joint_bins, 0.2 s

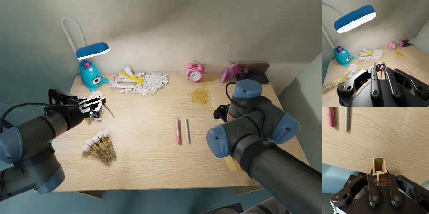R joints -80 -77 -135 -75 90 -1, 269 -393 100, -29 -5 -96, 17 -99 0, 39. L joints -78 -91 -141 12 46 22, 515 87 247, 68 -57 -46, -60 -79 11, 22. Camera 104 -62 775, 53 -12 -84, -20 -98 1

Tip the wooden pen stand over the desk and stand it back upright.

128 114 135 120 128 128 0 128 128 128 128 128 128 0
